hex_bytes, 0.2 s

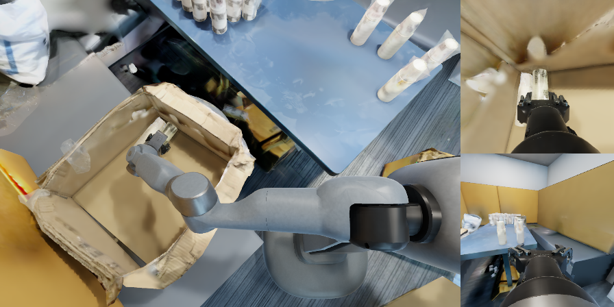R 907 648 337, -40 25 88, 91 -2 42, 103. L -307 1054 376, -5 85 52, 78 36 -51, 57. Camera 1091, 0 96 28, 100 0 0

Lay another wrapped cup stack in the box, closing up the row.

8008008008008008000008247E772480080080074A
